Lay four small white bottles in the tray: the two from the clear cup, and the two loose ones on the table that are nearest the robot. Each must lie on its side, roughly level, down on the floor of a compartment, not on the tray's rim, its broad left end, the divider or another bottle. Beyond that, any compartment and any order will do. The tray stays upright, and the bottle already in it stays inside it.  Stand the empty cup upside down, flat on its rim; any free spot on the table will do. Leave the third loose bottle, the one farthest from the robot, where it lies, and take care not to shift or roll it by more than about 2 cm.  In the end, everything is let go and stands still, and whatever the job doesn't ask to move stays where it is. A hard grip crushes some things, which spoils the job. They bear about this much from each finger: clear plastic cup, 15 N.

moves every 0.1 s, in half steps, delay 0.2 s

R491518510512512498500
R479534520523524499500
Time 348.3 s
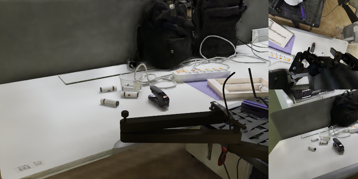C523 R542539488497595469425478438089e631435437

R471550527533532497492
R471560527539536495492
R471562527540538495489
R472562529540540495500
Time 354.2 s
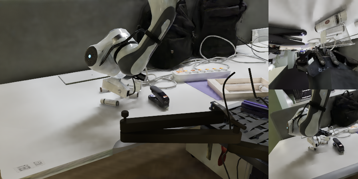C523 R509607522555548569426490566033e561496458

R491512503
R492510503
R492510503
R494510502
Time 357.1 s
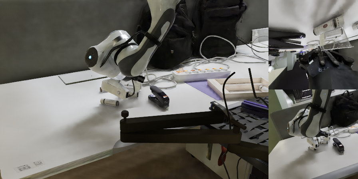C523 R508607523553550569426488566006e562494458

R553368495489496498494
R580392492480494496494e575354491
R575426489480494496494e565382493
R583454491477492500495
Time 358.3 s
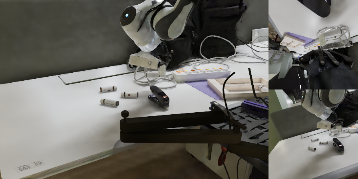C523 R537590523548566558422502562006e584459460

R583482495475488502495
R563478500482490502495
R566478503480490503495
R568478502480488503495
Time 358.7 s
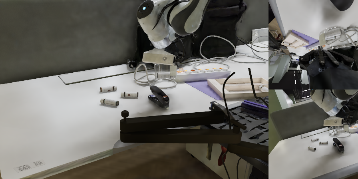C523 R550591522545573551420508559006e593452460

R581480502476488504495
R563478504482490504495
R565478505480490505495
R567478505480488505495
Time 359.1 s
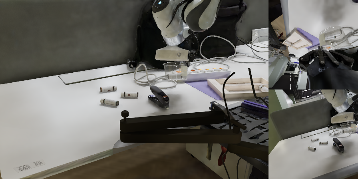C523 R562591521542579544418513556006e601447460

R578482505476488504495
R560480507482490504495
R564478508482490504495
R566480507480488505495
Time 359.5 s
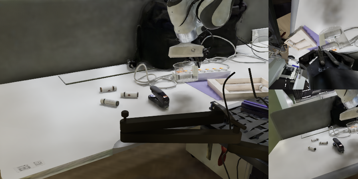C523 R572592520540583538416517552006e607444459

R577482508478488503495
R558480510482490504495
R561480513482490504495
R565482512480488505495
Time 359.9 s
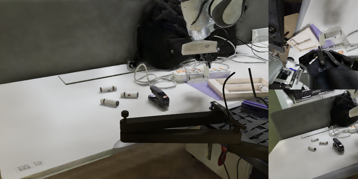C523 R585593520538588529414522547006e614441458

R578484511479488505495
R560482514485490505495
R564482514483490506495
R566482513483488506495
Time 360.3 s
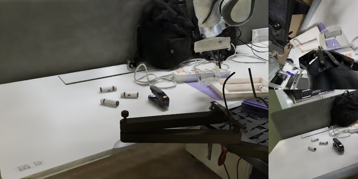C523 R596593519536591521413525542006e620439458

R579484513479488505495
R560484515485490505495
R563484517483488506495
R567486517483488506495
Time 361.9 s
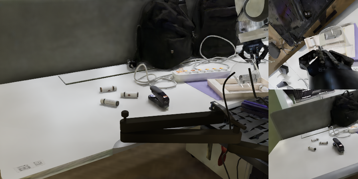C523 R635595518528596493407529522006e633437458

R532490519491494499495
R532490519490494497495
R532490521490494497495
R533490523490494497495
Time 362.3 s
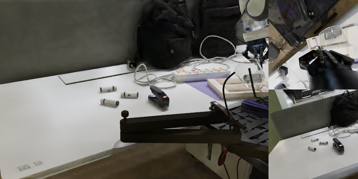C523 R638595517527596490406529520006e634437458

R528490526493494498495
R522490528495494498495
R518490528497496497495
R514490529497496497495
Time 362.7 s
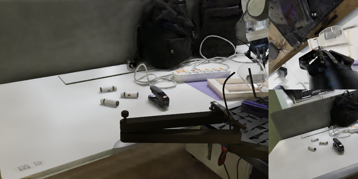C523 R641595516527596488406529518006e634437458

R514490529497496497495
R514488529497496497495
R513490525
R508494518
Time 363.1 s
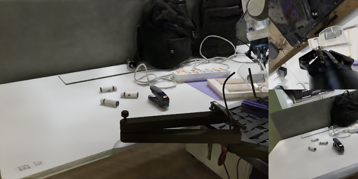C523 R641595518527595487406529517006e634437459

R503498508
hold
R497500497
R497500497
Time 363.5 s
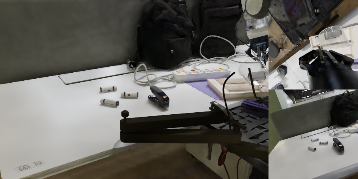C523 R643594520529595487406530516006e634438460

R497500497
R497498499
hold
hold
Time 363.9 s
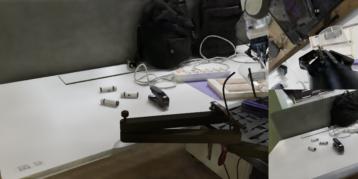C523 R643594520529595487406531516006e633438460

hold
R499510511487500498495
R498522524472500497495
R497534541458500495495
R496546556453498493495
R496552556453496491495
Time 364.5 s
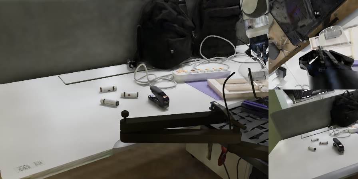C523 R643594520528593477406532514006e630440465

R498554551453496493495
R500548542456496494495
R502540537458498495495
R503532533461498496495
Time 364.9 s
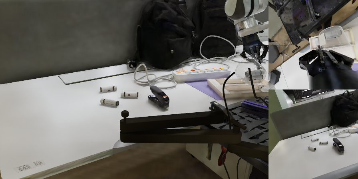C523 R642598526531584457407537505006e623448480

R501528529463500498495
R501526527465500497495
R500526525468500498495
R500526525468500498495
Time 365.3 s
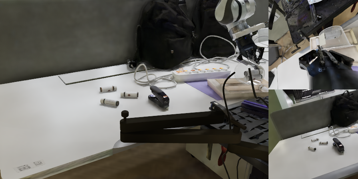C523 R642600530533574442408539497006e618458491

R498526524468500498495
R498526524468502498495
R498526526468502498495
R500528525465502497495
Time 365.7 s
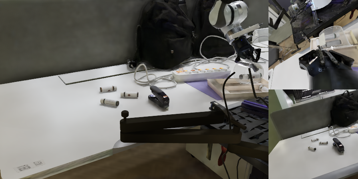C523 R641601532535564431409540491006e617467499

R501530527463502498495
R501530523472502499495
R500534523474502498495
R499532522472502497495
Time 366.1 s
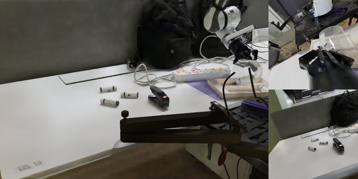C523 R641602534536551422409539484006e616478506

R498528520476502498495
R500530523474502498495
R501530523472502499495
R503530520476502498495
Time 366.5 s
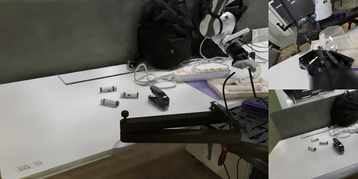C523 R641603536536540416410538479006e615490511

R506530517485502499495
R506528513491502499495
R506522511
R505518509
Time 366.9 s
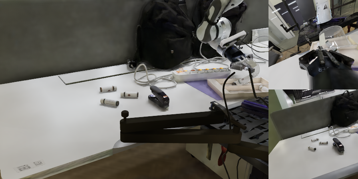C523 R640604537536531412410536476006e616499514

R506516506
R508514504
R508510499
R506506498
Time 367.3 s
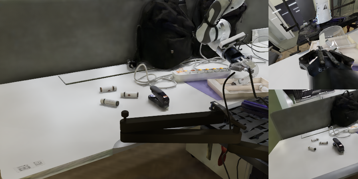C523 R640606539535531412409535476006e617503515

hold
hold
hold
hold
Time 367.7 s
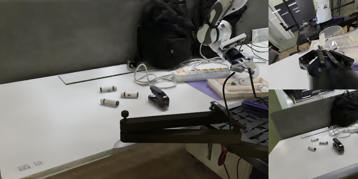C523 R641607539535530411410535476006e618504516

hold
hold
hold
hold
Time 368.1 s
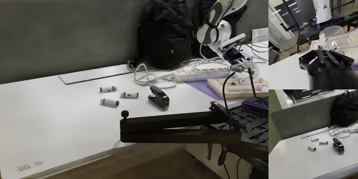C523 R641607539536530412410536476006e618504516

R510494503
R520490508
R529486516
R534482520
R538480525
R539478527
R536474526
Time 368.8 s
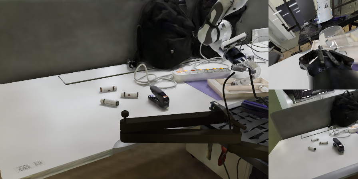C523 R644605540537530412411538476006e619504516

R536472524
R527448516502500506495
R518422511504500505495
R489416493510488509495
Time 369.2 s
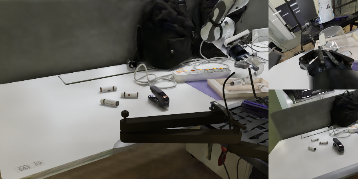C523 R649602543536530412411538477006e621502516

R462416475513476513495
R457438466510476511495
R441456452510468511495
R434470444511464513495
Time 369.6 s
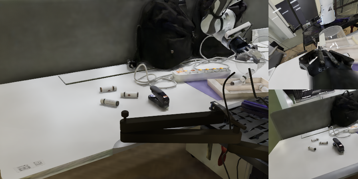C523 R646592544541535416411538473006e619493513

R443482445510466511495
R440480442511464513495e460396427
R438478443513462513495e465396421
R445478449513466513495
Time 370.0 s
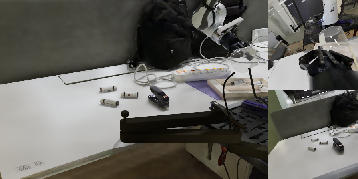C523 R635589539553540425416536459006e612480506

R440476447515464512495
R438476447515464514495
R446480453515466512495
R443480452515466512495
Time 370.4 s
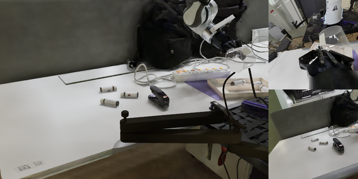C523 R624587533564546438423535446006e606470497

R439482451515464514495
R447484455513468513495
R442484454513466513495
R438486456513464513495
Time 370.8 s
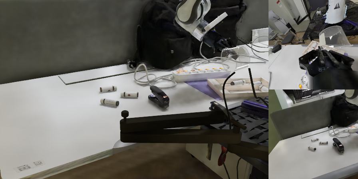C523 R613584527572551453432535435006e603462488

R444488460513466513495
R439488457510464509495
R436488456507462508495
R438492460504464507495
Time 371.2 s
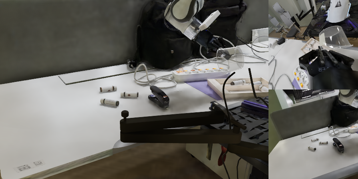C523 R603583522576555466442536427006e601457481

R433494459502464506495
R431496460502462506495
R435496465502464506495
R433498464501462504495
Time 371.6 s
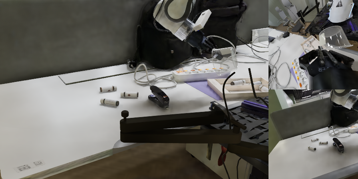C523 R590582515581557484458536417006e598455474

R431498464499462504495
R433498466499464504495
R429498465499464504495
R425498466499462504495
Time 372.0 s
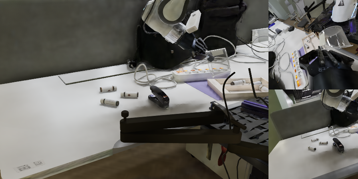C523 R579582509582557500475536410006e594455469

R428498469499464504495
R422498470499464503495
R418500469499462503495
R421502472496464501495
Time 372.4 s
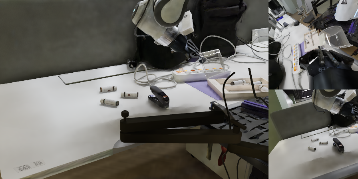C523 R568581503580557516492537407006e591455464

R418504471496462501495
R416506470496462499495
R421506472495464498495
R416510471495462498495
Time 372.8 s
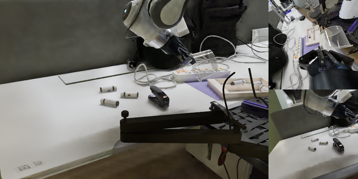C523 R556581497575558531509538408006e588456460

R416510470494460496495
R421510474494464496495
R420514470494462496495
R418518469494460496495
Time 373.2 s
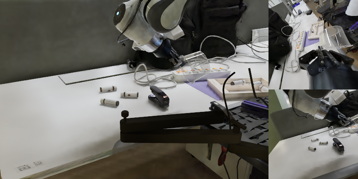C523 R545581493568559544524538411006e584457457

R425518473496464493495
R423524471501466489495
R418530471505466484495
R428530476507472483495
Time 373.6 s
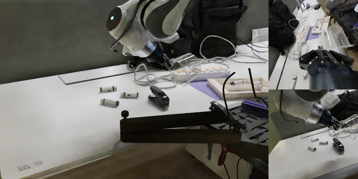C523 R533583487558558557542539418006e579461453

R425536473509472478495
R423540471512470475495
R431536477511474477495
R428544476513474477495
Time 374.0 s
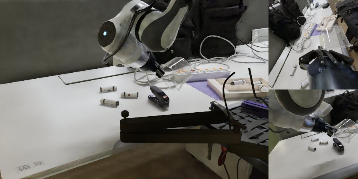C523 R524586482552552568556540427006e573467449

R426548476516474473495
R433542485515476476495
R430548481517476475495
R428550480519474475495
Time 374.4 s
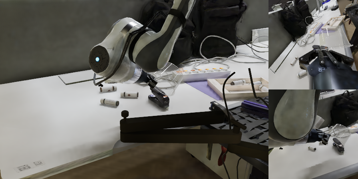C523 R512592477544540580571539441006e565480442

R433544485517476475495
R430548480517474475495
R432548481519474475495
R437544483518478477495
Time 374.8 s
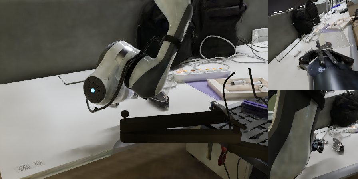C523 R503598472536529589581537455006e559493435

R449546488514484480495
R462546494509490484495
R470542500506494487495
R480530505505498490495
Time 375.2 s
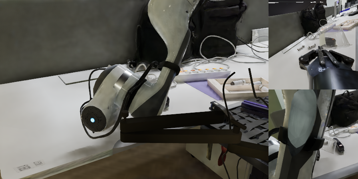C523 R496605469527520594588534467006e557505429

R486524507504498492495
R490520508504500492495
R494520506504500492495
R496520506502500493495
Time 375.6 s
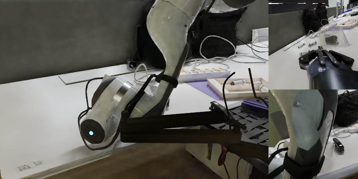C523 R494609469526519595589533469006e556512427

R496522506502500493495
R496522506502500493495
R496516506502498493495
R496512506502498493495
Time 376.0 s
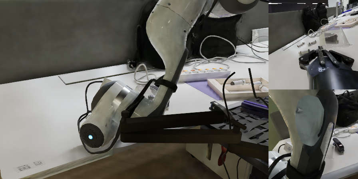C523 R494612469527519594589533468006e556515427

R496508506502498493495
R498508505502500493495
R498508505500500494495
R498508507500500494495
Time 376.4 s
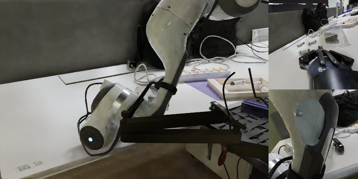C523 R494612469527518595589533469006e556516426

R499508504
R499506504
R501506502
R502504499
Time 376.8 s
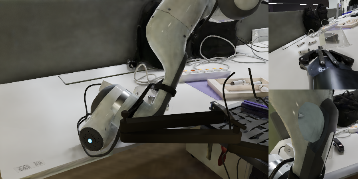C523 R493613469527517595590531469006e557518426

R504504499
R504504499
R504504499
R504504499
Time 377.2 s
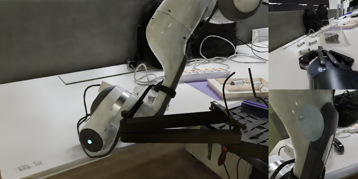C523 R493613470527517595590530469006e557518426

R504504499
R504504499
R504504499
R504504499
R503504497500500500514
R502504499500500500510
R502504499500500500509
R496496501
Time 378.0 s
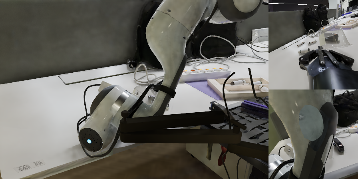C523 R494614469528517594590530468016e557518426

R494492500
R492490501
R492490501
R494490502
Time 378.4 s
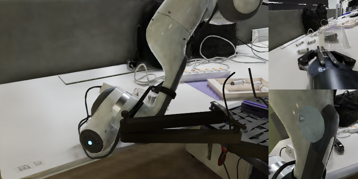C523 R494614469528517594590530468015e557519426

R494492502
R497492503
R497494503
R499494503
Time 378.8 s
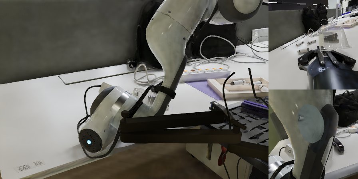C523 R493614469528518594590530468015e557519426

R501494502
R503496501
R503496501
R502496499
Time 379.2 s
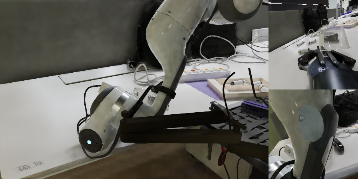C523 R493613469527517595590531469015e557519426

R502496499
R502496499
R502496499
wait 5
R499508496484500503500
R493518492469500508500
R490526489454500514500
R493532486442502516500
R495530480438504517500
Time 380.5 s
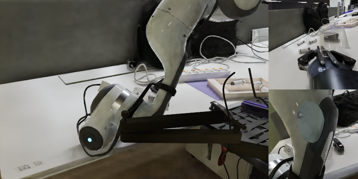C523 R491614469525524594590530469015e556514428

R496528476439506519500
R488522464439506519500
R478518455439506519500
R472496448439504519500
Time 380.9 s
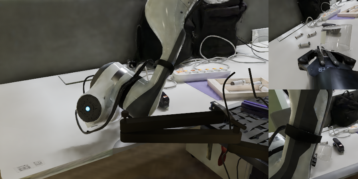C523 R489618467523547585589526462015e557504436

R470474449441504518500
R474438456440504516500
R478408461440504516500
R482406479443506517500
